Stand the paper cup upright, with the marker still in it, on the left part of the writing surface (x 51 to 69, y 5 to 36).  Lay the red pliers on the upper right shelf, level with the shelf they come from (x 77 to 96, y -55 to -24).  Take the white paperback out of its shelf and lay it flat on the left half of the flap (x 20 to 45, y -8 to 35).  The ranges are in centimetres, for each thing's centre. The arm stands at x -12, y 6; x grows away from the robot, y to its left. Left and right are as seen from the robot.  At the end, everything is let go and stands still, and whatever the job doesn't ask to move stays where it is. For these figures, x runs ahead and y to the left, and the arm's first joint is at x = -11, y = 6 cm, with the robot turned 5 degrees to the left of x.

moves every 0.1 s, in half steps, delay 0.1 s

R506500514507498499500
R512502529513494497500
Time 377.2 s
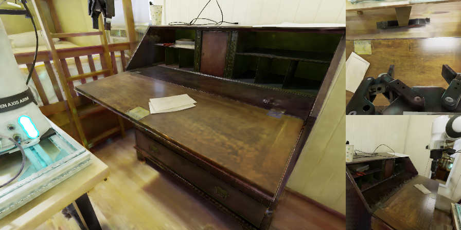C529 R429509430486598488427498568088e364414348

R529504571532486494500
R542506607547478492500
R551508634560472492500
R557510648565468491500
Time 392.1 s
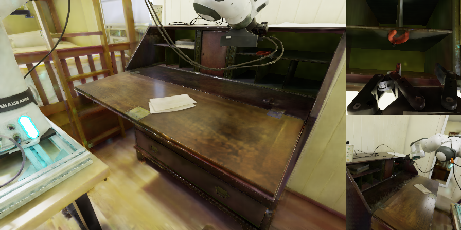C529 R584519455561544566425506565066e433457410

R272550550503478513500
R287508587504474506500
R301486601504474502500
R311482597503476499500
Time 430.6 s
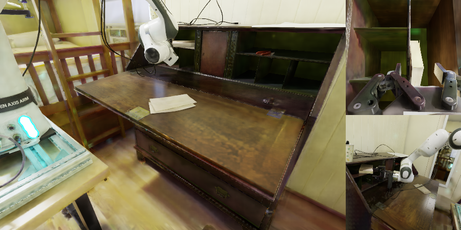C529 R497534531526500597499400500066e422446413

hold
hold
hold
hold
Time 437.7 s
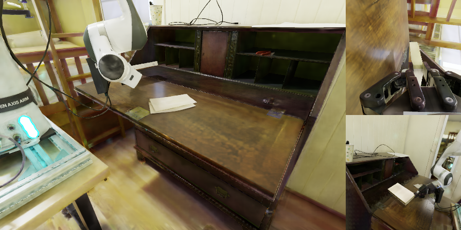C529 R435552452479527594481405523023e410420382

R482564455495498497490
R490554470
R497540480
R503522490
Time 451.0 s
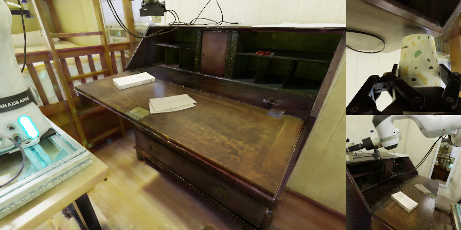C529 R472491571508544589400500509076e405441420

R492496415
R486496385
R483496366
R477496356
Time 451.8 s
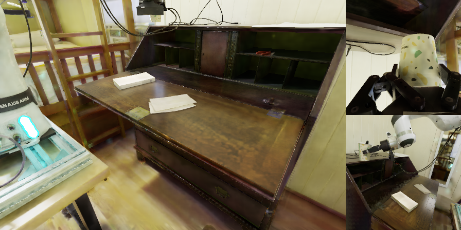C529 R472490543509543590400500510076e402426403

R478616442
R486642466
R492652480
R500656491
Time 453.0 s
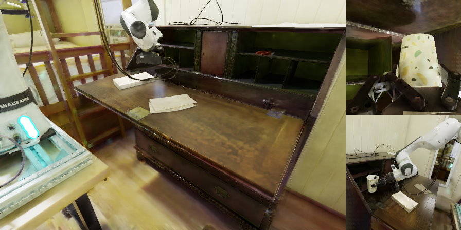C529 R467548530506544590400498508076e412437412

R517562511e502540539
R517544511e495532536
R514534512497504496490
R509524513496502495490
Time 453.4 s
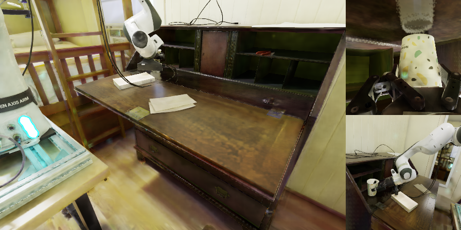C529 R468555530507543590400498508076e413441415

R506518514
R510516512497502496514
R509518509497502496511
R510518507497504496512
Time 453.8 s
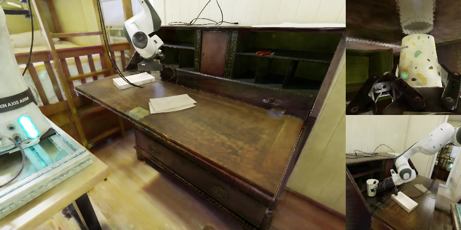C529 R468555530507543590400499508079e413442416

R507518508496502498507
R504514506
R503510504
R504506500
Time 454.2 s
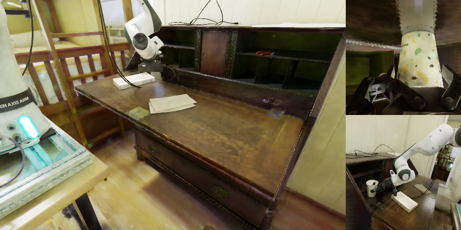C529 R468558532507543590400500509088e412443418

R504502497
R502498496
hold
hold
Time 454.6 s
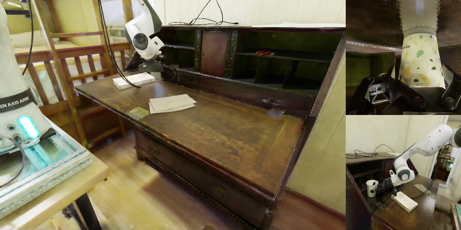C529 R469558532508544589400500509088e413444418

R496498498
R496498498
R496496498
R496498498
R496498498
R497494492
R496492487
R494486468
R494480450
R491472430e477450466
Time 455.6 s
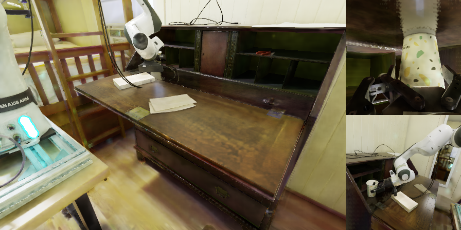C529 R469558531508545589400500509088e412443418

R490464419e472442459
R485448411
R476436409
R470418404504496500500
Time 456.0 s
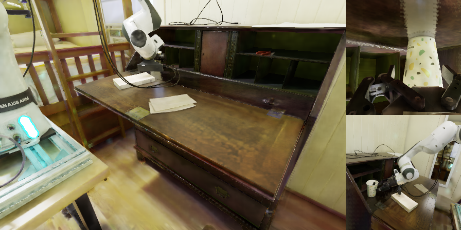C529 R470555521511546588401501511088e410437413

R466404400504494500500
R465396397506494501500
R464392394505492503500
R467406407504494505500
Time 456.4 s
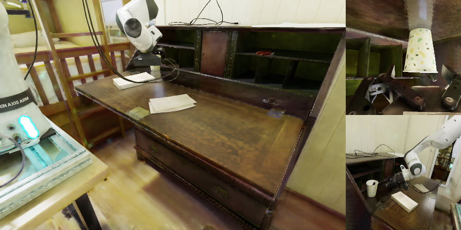C529 R470544509512546588401503512088e405428404

R468422421506494505500
R470450444504494505500
R473474466504494505500
R477488479504494506500
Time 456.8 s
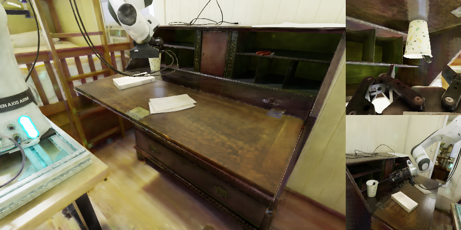C529 R468534500512545588401503512088e400420393

R482496486502494505500
R485496490503494504500
R486494493503494504500
R488492492504494505500
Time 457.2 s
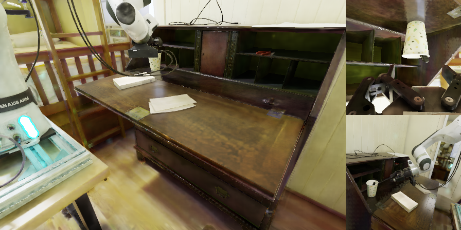C529 R467534499511546588401502511088e399420392

R492492494
R496494495
R498496499
hold
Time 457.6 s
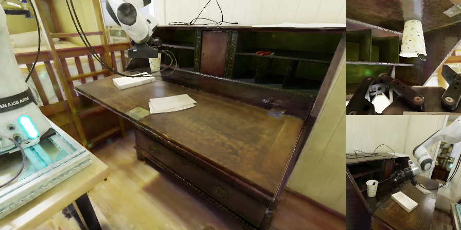C529 R466533498508544589400500509088e399419391

hold
hold
hold
hold
hold
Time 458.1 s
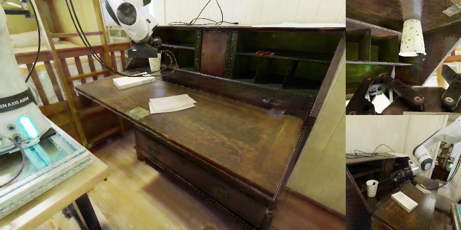C529 R465532498508544589400500509088e399419391

hold
hold
hold
hold
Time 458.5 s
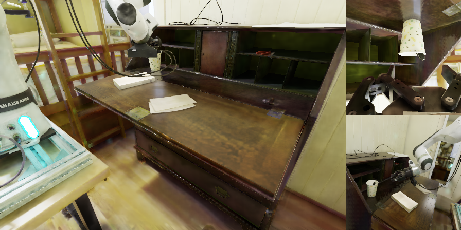C529 R465532498508544589400500509088e399419391

hold
hold
hold
hold
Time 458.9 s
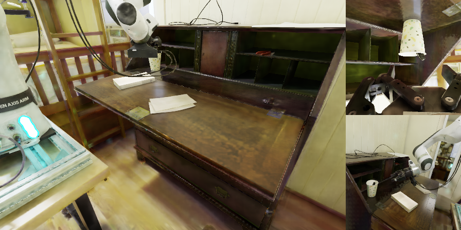C529 R465532498508544589400500509088e399419391

hold
hold
hold
hold
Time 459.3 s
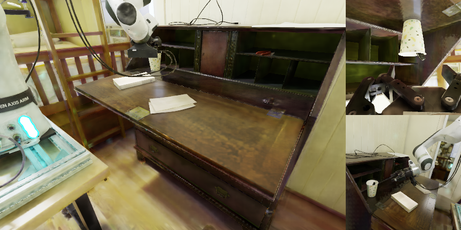C529 R465532498508544589400500509088e399419391

done
